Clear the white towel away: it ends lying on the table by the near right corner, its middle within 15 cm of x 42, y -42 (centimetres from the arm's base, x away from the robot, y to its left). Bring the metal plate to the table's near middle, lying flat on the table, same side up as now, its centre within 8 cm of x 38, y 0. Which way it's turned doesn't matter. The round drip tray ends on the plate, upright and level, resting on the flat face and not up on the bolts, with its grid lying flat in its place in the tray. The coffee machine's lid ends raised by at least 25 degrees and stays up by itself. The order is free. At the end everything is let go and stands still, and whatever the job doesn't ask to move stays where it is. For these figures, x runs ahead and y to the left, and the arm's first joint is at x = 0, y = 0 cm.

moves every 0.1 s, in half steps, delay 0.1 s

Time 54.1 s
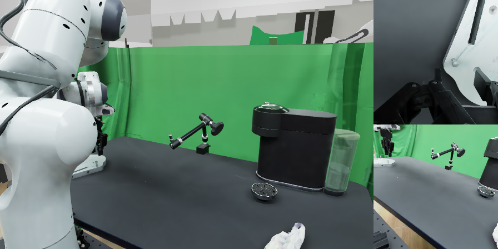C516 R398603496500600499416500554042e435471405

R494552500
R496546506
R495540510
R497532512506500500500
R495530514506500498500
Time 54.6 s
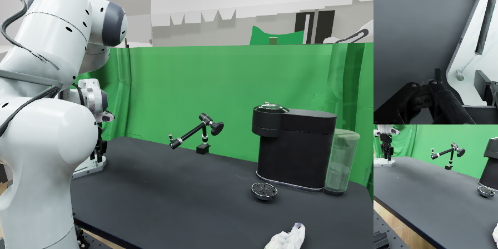C516 R398610494500600497416501554042e434474407

R495528516506500498500
R495528516506502498500
R495524516508502501500
R495518516508502501500
R497514516506502500500
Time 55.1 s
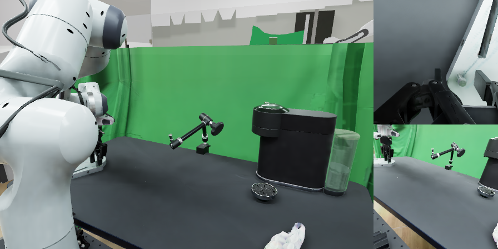C516 R398613494500600497415501553042e434476409

R497510514506502500500
R497510514506502500500
R497510514506502500500
R497510510
R497508508
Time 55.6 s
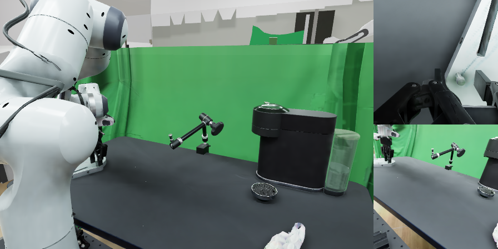C516 R398614495500600499415500553042e434477409

R500504504
hold
hold
hold
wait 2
R500498498500500498460
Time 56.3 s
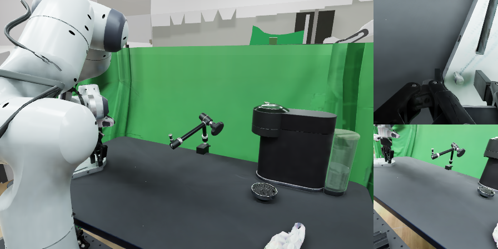C516 R397615496499600500416500554042e434477410

R500498498500500498460
R500498498500500500461
R500498498500500500470
R500498498500500500478
R500498498500500500487
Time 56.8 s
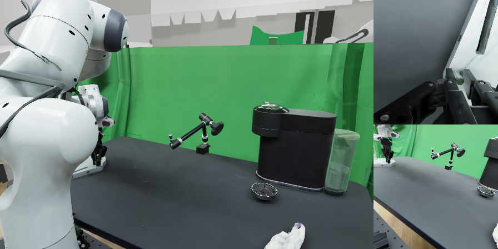C516 R397615496500600500416500554013e434477410

R500498498500500500489
R500498498500500500488
R500498498500500500488
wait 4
R500492498
R500484498
R500484498
R500484498
R500484498
R500484498
R500484498
R500484498
R500484498
R500484498
R500486498
R500490500
R500494500
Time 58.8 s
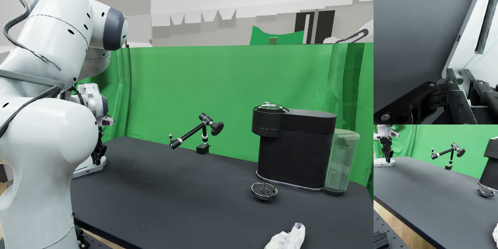C516 R397613496500600501416500554012e434477409

hold
hold
R508502497
R519502489
R542502475
R563502463
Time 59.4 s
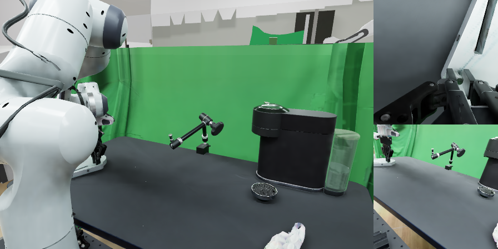C516 R398612495500600500416500554012e435475408

R580502452
R586504444
R584502444
R580502444
R579500444
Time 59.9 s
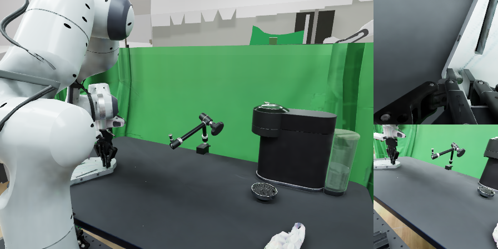C516 R413613487500600499417501555012e440471404

R577498444
R553498460
R555498460
R557498460
R567498457504496502490
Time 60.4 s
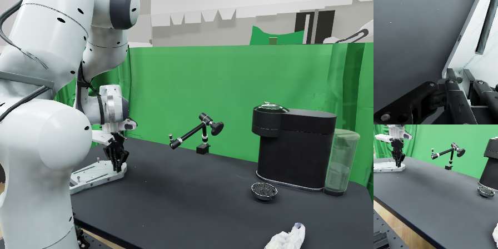C516 R426613478500600498417501555012e445466398

R553498468
R559496466
R561496465504496500490
R567496459506496500490
R552496470506496500490
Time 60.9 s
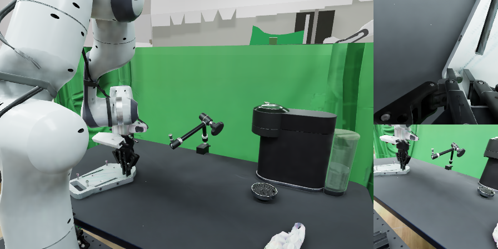C516 R438613469500600497417502555012e449463393

R559496468506496500490
R563496467506494500490
R573498461506494500490
R556498472506496500490
R560498471506496500490
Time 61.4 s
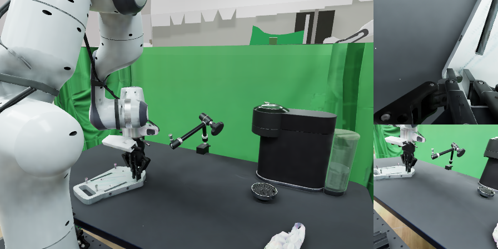C516 R450613461500600498416501555012e452460388

R565496469506496500490
R573496465506496500490
R558496476506496498490
R562496473506496498490e506490480
R566496471506496498490
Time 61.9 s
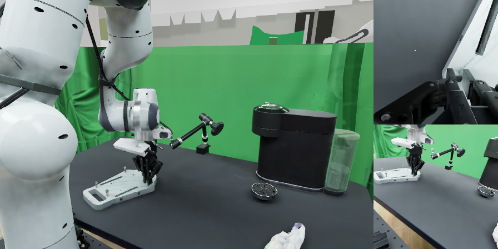C516 R462613453500600497417501555012e455459383

R575496466506494498490
R560496476506494498490
R566496475506496498490
R568496473506496498490
R577498468508496499490
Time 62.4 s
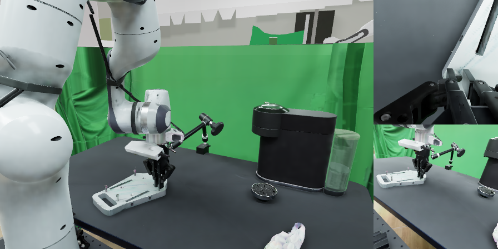C516 R473613446500600497416501555012e457457380

R562498477508496499490
R568498475506496498490
R570498471506496498490
R579498468506494498490
R564498477506496498490
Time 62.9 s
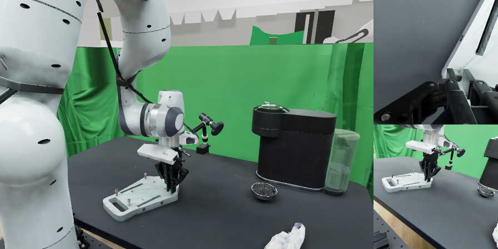C516 R485613438499600498416501555011e461457375

R568498473506496498490
R572500471506496498490
R577500470506494498490
R581500468504494496490
R585500468504496496490
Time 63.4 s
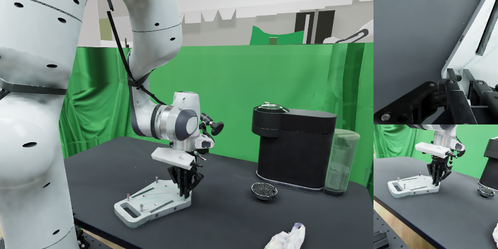C516 R497613430498600498416500555011e464457371

R572502479504496496490
R561506491504496496490
R548510502504494498490
R539514509504494498490
R531514514504494498531
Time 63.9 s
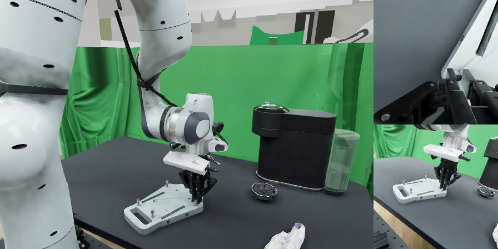C516 R506612423499600498416500555011e466456368

R527514518504496498531
R525516520504496498530
R515520515504496500521
R509522513504496500514
R507524511502496500505
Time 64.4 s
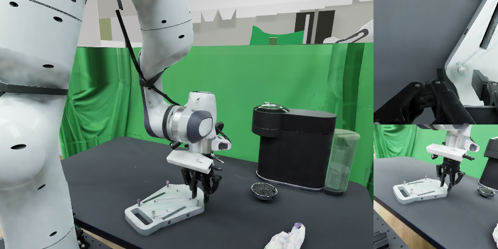C516 R509611423500600499416501555037e466456367

R507524511
R503524510
R501520510
R499514508
R502506506
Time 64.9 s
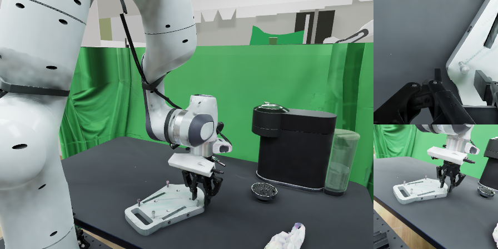C516 R510614424500600500416500553042e469458368

hold
R500494500
R500486498
R498480498
R498462496
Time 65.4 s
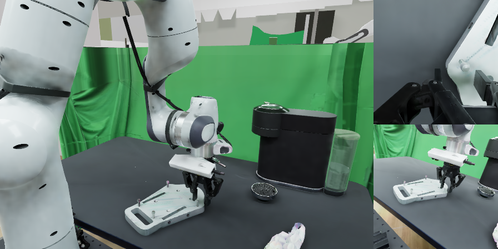C516 R510615425500600500415500553042e470459369

R496444496
R494418494
R491398487
R489414483
R486440479
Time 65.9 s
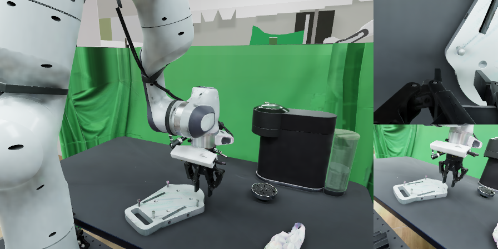C516 R512606428501600501415500553042e465456367

R480466474
R476486474
R478492476498500506500
R480492478498500506500
R485488481
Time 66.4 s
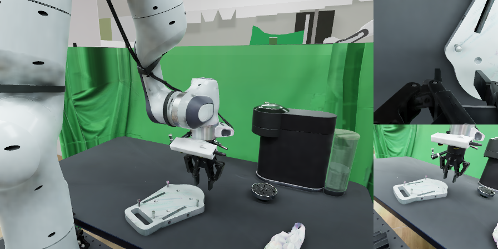C516 R512602427501600501415501553042e461453365

R491488487
R494490494
R498496498
hold
hold
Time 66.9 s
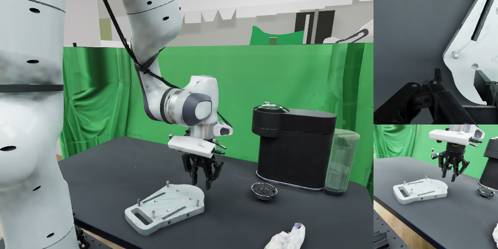C516 R510600425500600500415500553042e458451363

R502504502
R502504504
R502504504
R502504504
R502504504
R502504504
R502504504
R516502505500498500540
R529502508500498500540
R559502513500496500539
R583502514500494500531
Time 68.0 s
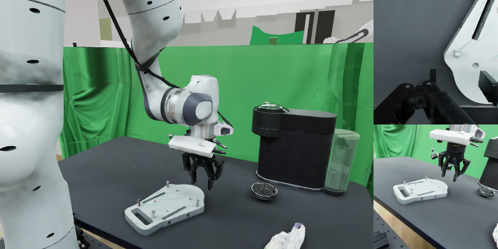C516 R510600425500600500415500553053e458451363

R585504513500492500523
R593508513500492500515
R597512513498490500507
R603512516498490500500
R609516518498488500500
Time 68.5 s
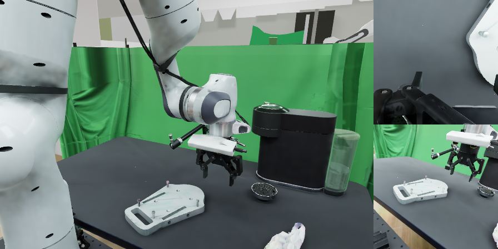C516 R525599427500600501413499550084e466455364

R611518518496488500500
R611520518496490500500
R613522521496490500500
R613524521498490500500
R607524518498490500500
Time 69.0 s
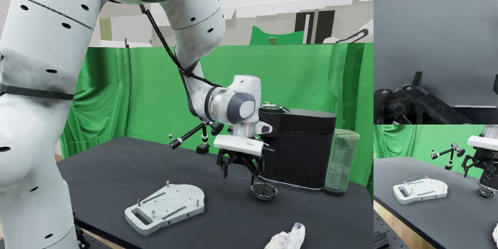C516 R543600430499600501411499545084e476462365

R585522513496492498500
R575522510496492498500
R566520509496492498500
R560516509496494498500
R556514506496494498500
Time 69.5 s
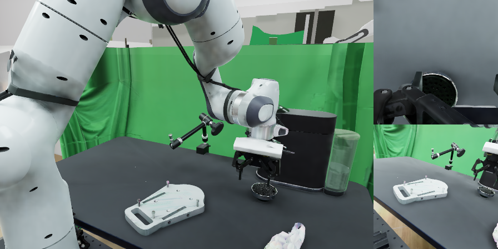C516 R555603432499600502409498542084e484469367

R550514504496494498500
R544512501496494498500
R540512501494496498500
R538510499494496496500
R536510499494496496500
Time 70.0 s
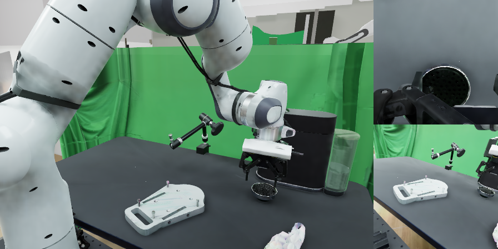C516 R561604433498600502408497540084e488473367

R536510499496496496500
R528508498496496498500
R524506498494498498500
R518506497494498498500
R516504497496498496500
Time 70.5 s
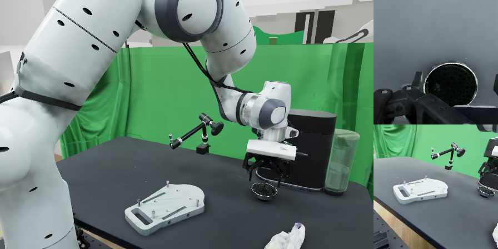C516 R564605434498600502408497540084e490475368

R514504497496498496500
R514504497496498496500
R512504497
R510504499
R506502500
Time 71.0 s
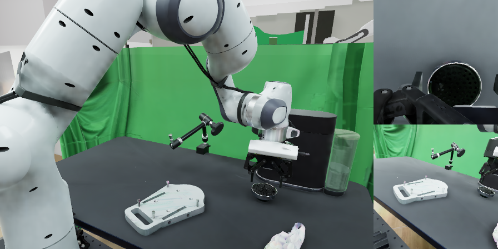C516 R565605433499600501408499538084e490476368

hold
hold
hold
hold
hold
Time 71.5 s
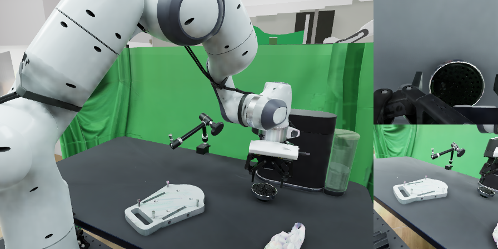C516 R566605433500600501408500538084e490476368

hold
hold
R494512494
R489524491
R485544487
R481554489
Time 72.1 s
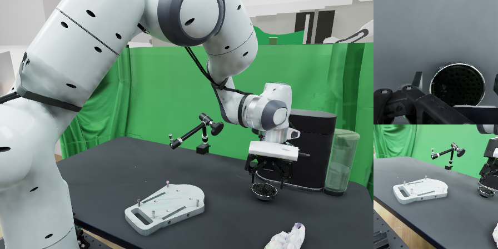C516 R566607433499600500408500539084e491477368

R483556491
R488550499
R494542506
R497532510
R501524510
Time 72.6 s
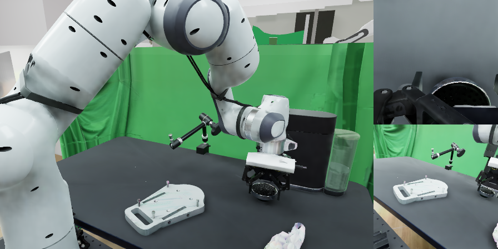C516 R564616431498600499408499539084e493480370

R505516514
R511512519
R512508525
R514508527
R512508521
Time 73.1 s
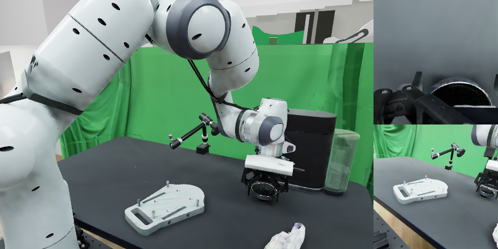C516 R563618433499600499408499539084e494482371

R509508513
R507506509
R508506505
R506504504
R506504506
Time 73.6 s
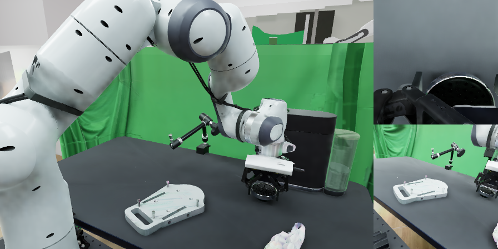C516 R564618434499600499408499539084e494483371

R504504506
R504502506
R502502504
hold
hold
hold
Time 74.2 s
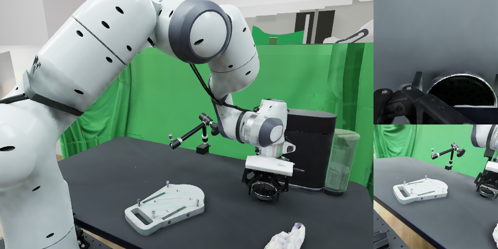C516 R565619435500600500408500539084e494484372

hold
R500500502
R501500508
R503500510
R505500514
R505500510
R504500506
R502502500498500502482
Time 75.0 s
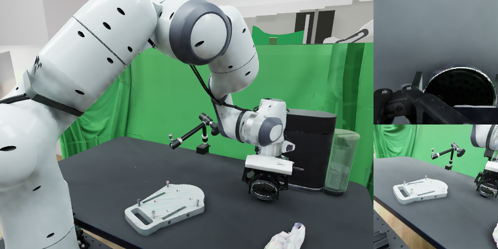C516 R565619437501600501408500539084e494484372

R500500498498500502482
R500500498498500502485
R498502498498500502486
R498500496498500502486
R496500498498500502486
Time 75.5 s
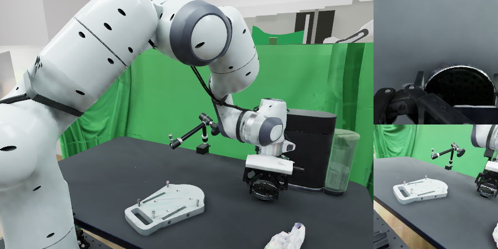C516 R566619437501600501408500539080e495484372

R496502498
R498502498
hold
hold
hold
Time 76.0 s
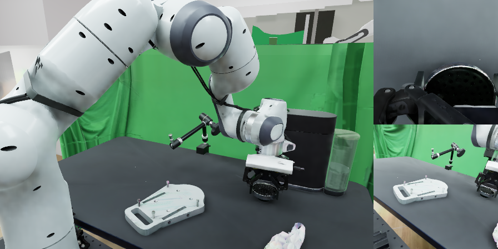C516 R566619437500600500408500539080e494484372

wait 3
R492492493
R489482489
R478456474
R465430461
R442402447
R418380440
R396390446
R381408453
